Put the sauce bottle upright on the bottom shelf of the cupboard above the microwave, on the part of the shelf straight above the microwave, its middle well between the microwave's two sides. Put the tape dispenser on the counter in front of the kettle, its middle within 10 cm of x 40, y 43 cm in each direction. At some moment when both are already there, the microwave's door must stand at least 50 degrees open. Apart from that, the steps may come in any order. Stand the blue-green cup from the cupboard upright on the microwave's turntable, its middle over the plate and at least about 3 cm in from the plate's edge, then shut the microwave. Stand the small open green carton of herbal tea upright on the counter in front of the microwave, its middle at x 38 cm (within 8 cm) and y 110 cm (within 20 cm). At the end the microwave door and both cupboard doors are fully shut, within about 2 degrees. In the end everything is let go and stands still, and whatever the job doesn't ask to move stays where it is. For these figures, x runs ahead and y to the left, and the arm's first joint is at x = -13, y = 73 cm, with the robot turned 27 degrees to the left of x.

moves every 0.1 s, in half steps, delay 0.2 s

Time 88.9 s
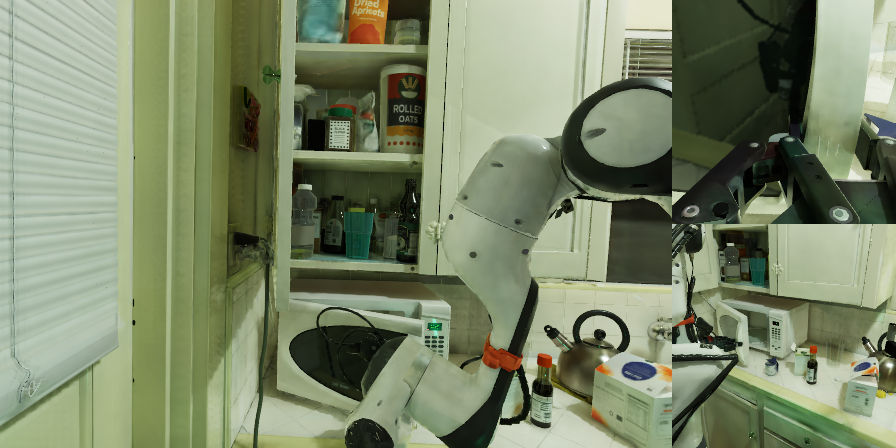C503 R540595438539519590591504460041e573484347

R418496392498538489490
R408496396498536489490
R402496399496536488490
R395496406495534489490
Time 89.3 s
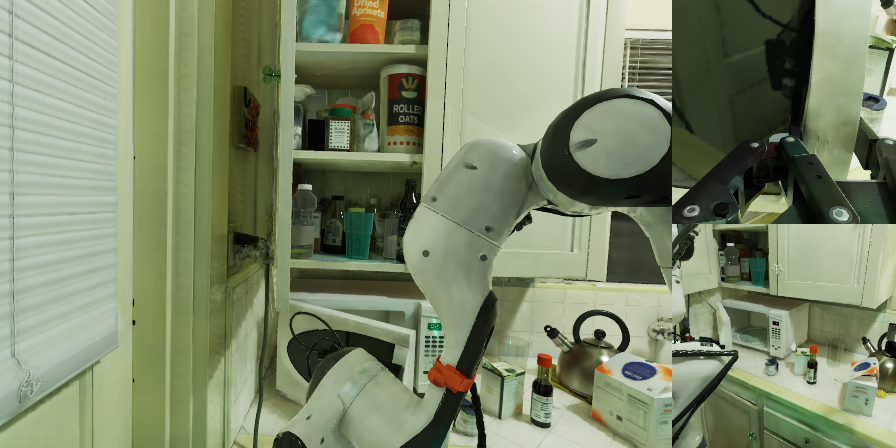C503 R529595423554519582583505444041e563489347

R388496411493534488490
R389496421493532488490
R391496430493528488490
R406498447493522488490
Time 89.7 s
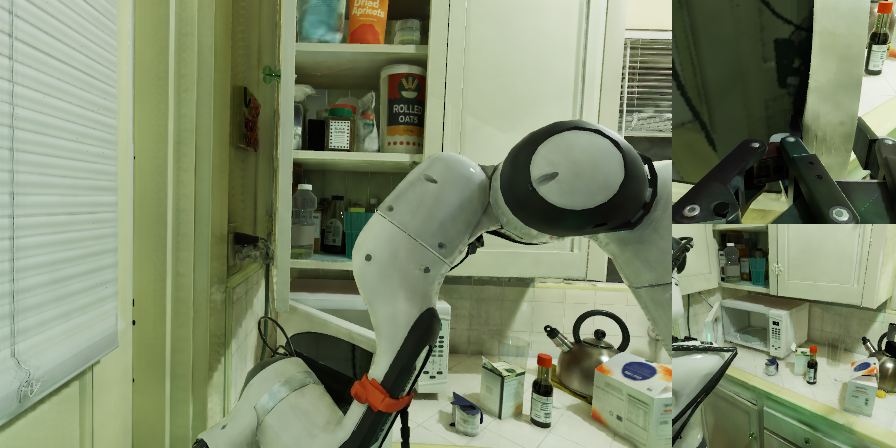C503 R517595412566519573574506433041e553497347

R421498460492518490490
R447498474492512490490
R466498487491506492490
R478498493491502492490
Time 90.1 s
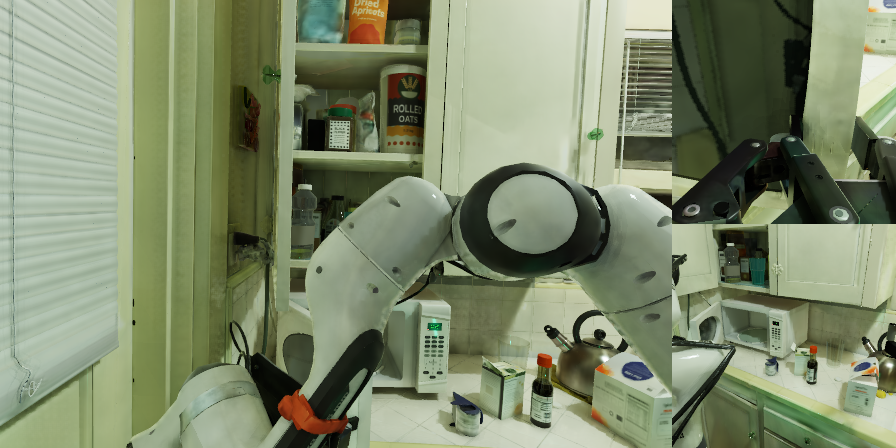C503 R505595404574517565565505424040e544507347

R485498497491500492490
R487498498491500492527
R487498498491500492527
R488498499491500492527
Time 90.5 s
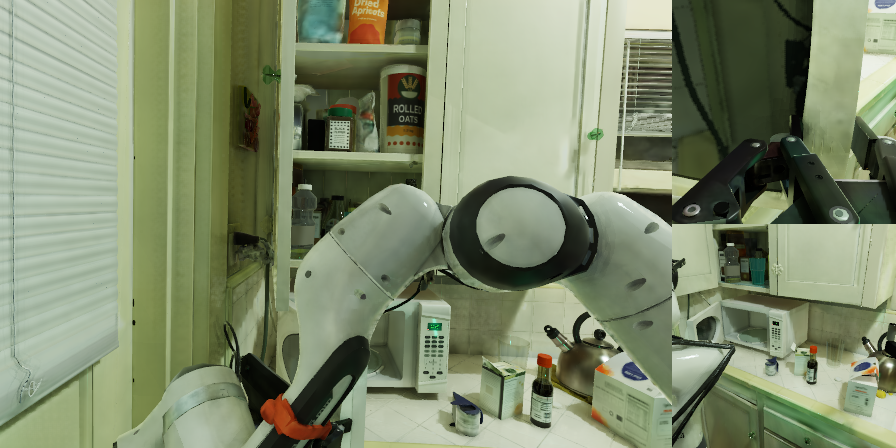C503 R504595403575517564564505423040e542509347

R493498496491500492519
R501498491493500493510
R506496492496500492500
R507494490
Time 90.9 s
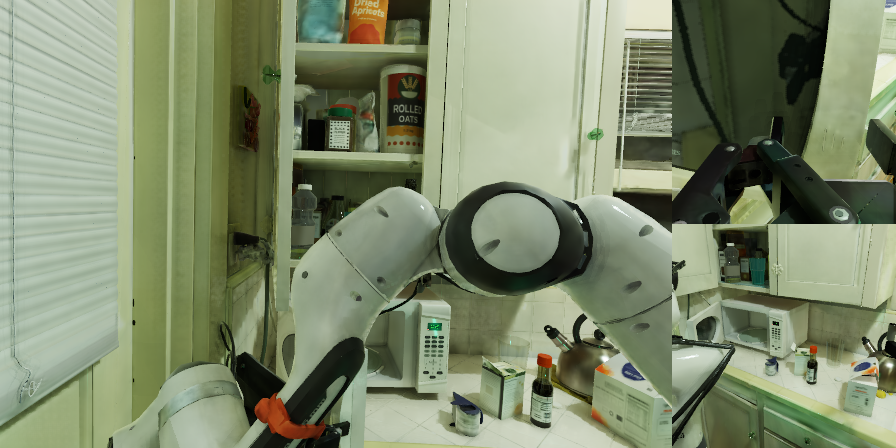C503 R501596404575518563564502423067e541510347

R507492490
R506492492
R506494494
R505496496
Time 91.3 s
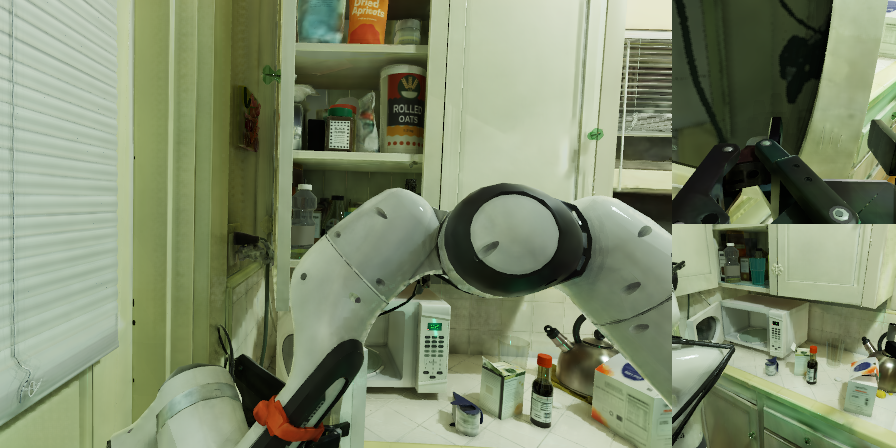C503 R502596403575517564565500424066e541511347

R506498499
R506500499
R504500498
R504500498
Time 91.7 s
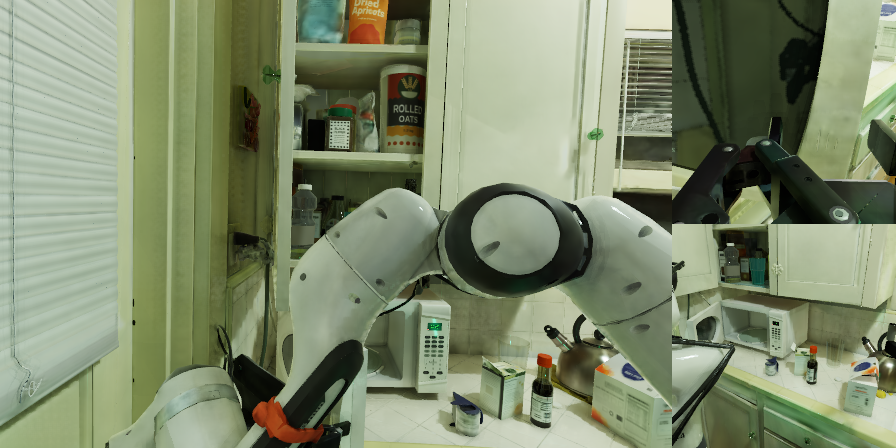C503 R502595403575517564564499424066e540511347

R504500498
R504500498
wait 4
R482498491
R463498480
R445496468501498503500
R430496461499496502500
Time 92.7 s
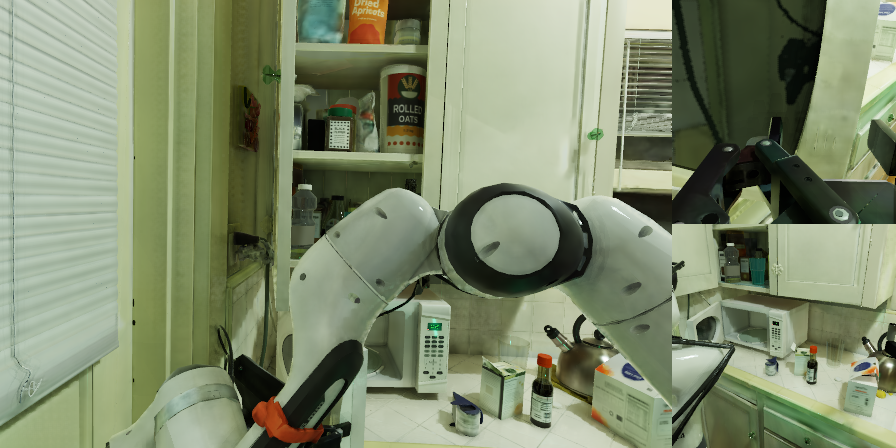C503 R501595402575517563564500424066e540511346

R436484455500486500500
R450474457498478499500
R471450464498466499500
R487426472498456499500
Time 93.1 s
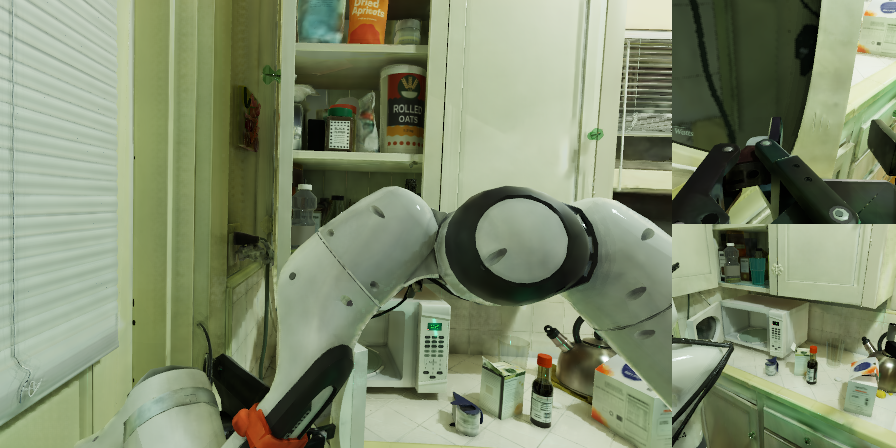C503 R493593395572518567568501427066e540510342

R514398493500448500500
R533382508500444500500
R556372528500444500500
R573370542501446498500
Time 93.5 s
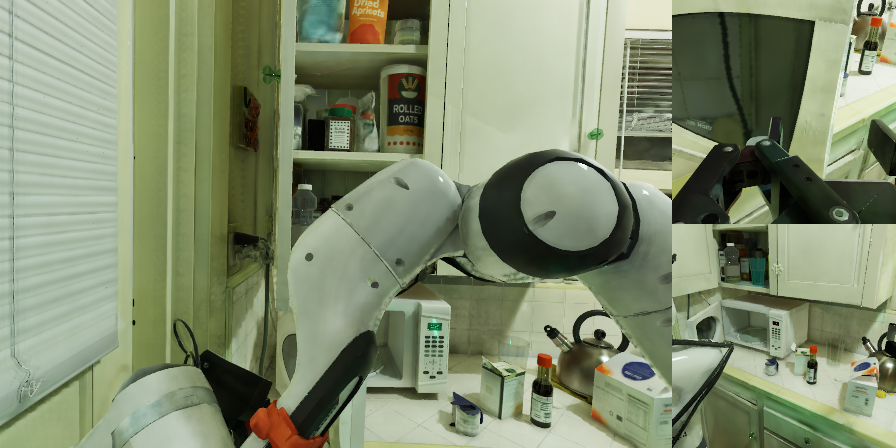C503 R492582390559518579580500440066e547500337

R579378558503450499500
R578386567504454498500
R569396580504456498500
R560404590504458498500
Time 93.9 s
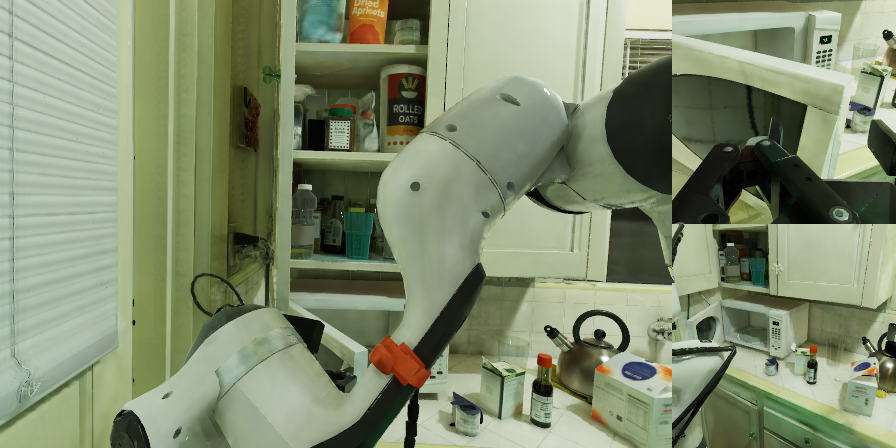C503 R501566396544518588589501455066e566484332

R553408612504462498522
R547410628502464497522
R537418643503466495519
R530424650503468495510
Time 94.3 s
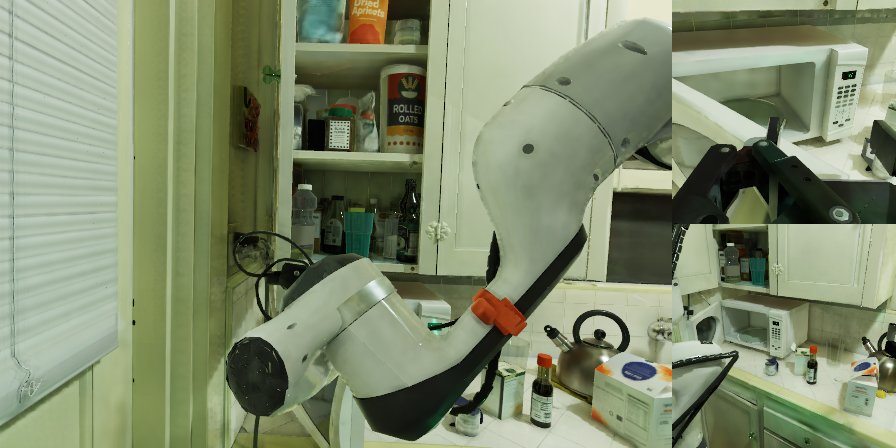C503 R510553410530517594595502469074e587475326

R521430653503472495500
R511434654503474495500
R502436655503476495500
R492434660503478495500
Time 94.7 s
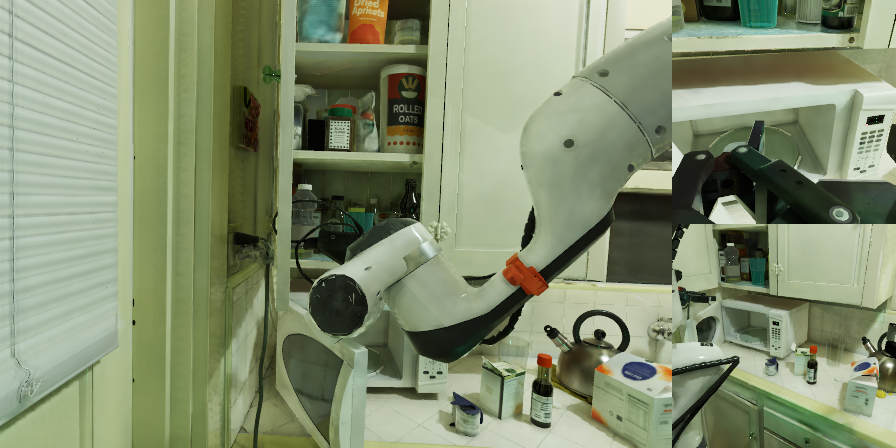C503 R518541437518516597598502481088e599473323

R484432665503478495500
R478434670502480494500
R472442669502482494500
R467448668503484492500
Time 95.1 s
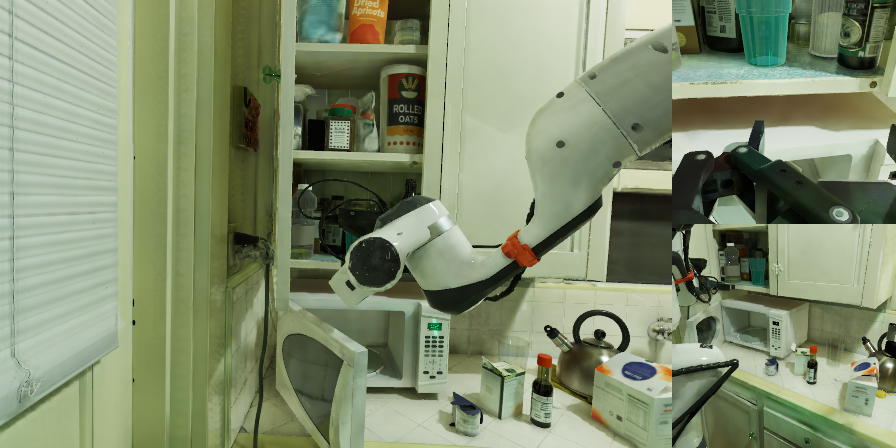C503 R522530459510515598599503489088e599473327

R462464640503486492500
R461476616503486492500
R459490576503488492500
R462496547500490493500
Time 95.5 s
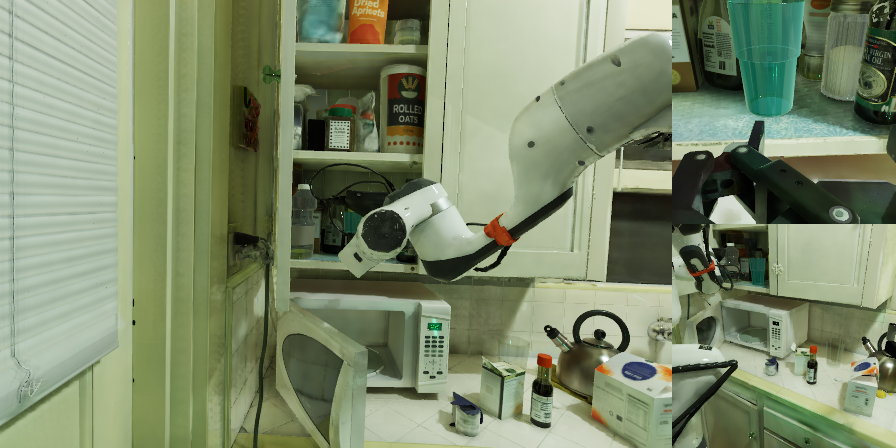C503 R523523479507515599600503492088e596474334

R465500527500490493500
R469502521500490493500
R474502517502492494500
R477504516502492494500
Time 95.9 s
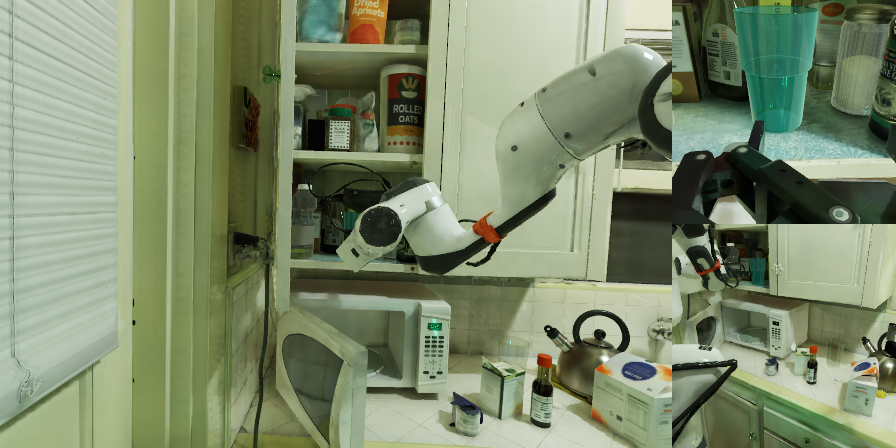C503 R521522483506515599600503494088e593475338

R480504516501494496500
R485504512
R490500508
R494498501
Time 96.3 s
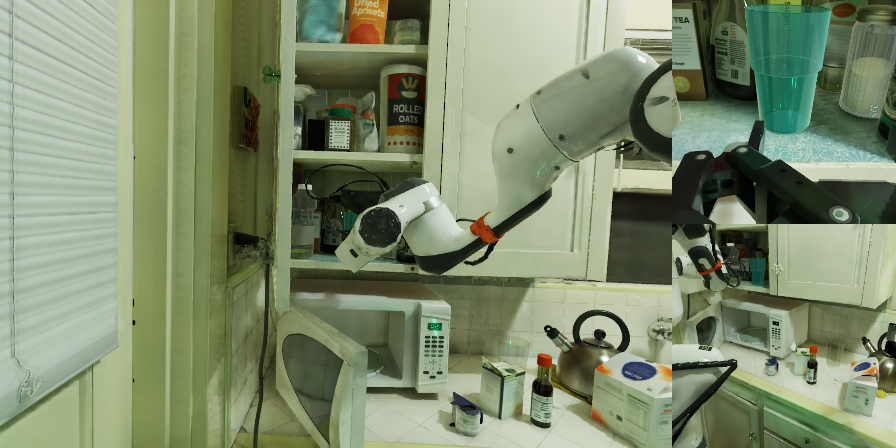C503 R520522484504515599600501496088e592476339

R497498498
R501498496
R502498497
R502498497
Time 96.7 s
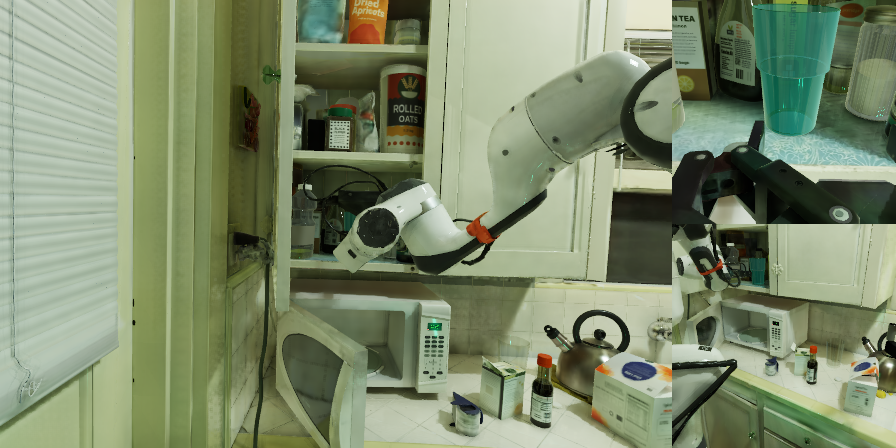C503 R518523485503514599600500497088e591476341

R505498496
R502498497
R502498497
R502498497
R502498497
R502498497
R503498495
R502498497
R504500498
R504500498
R504502498
R504502498
R496504517
R491506535
R481512576
R468516613
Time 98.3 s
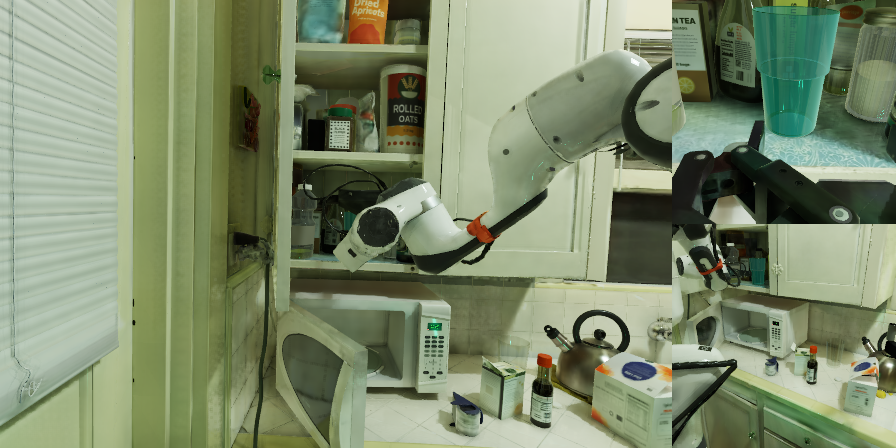C503 R519522486503514599600500497088e591477342

R463524639
R464530651
R470530639
R474526622
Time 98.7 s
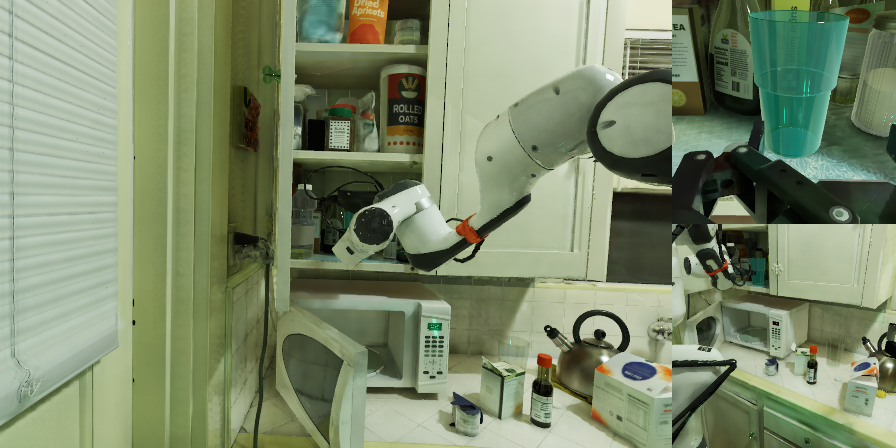C503 R518522496504514599600501496088e587479348

R475520603
R476516590
R478514569
R480516552
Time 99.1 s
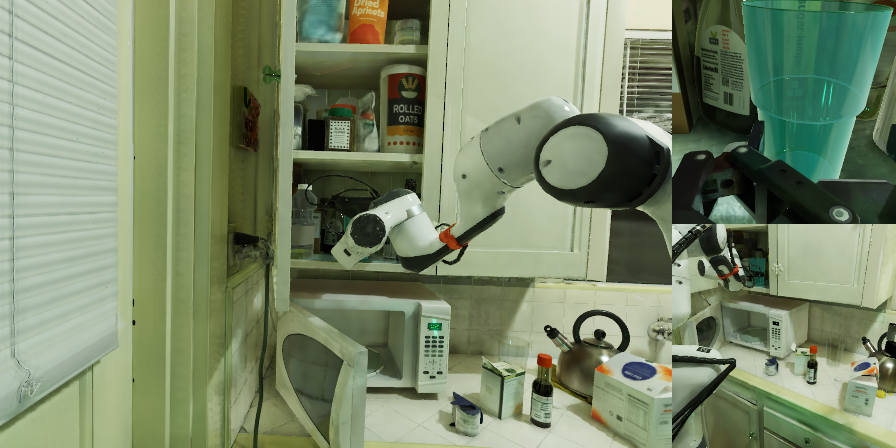C503 R517525511504514599600500496088e582486359

R481516536
R483514525
R485512519
R486512517
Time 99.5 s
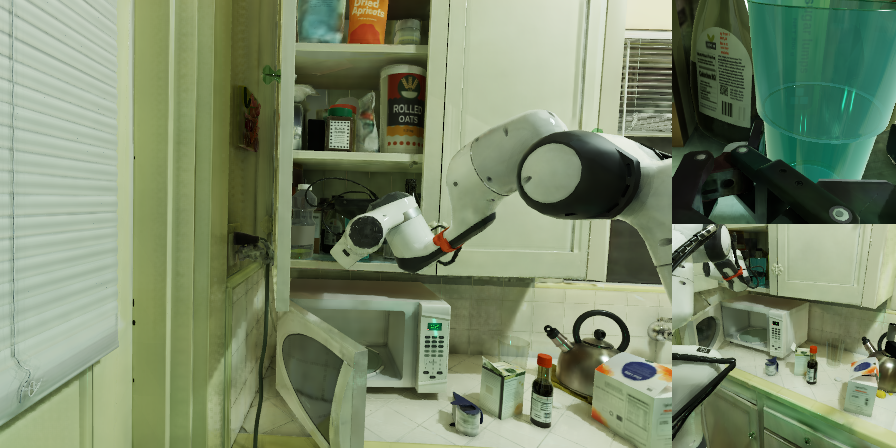C503 R516526517504513599600500496088e580489364

R488510514498500499493
R491508511499500497493
R493504503501500498491
R495500497
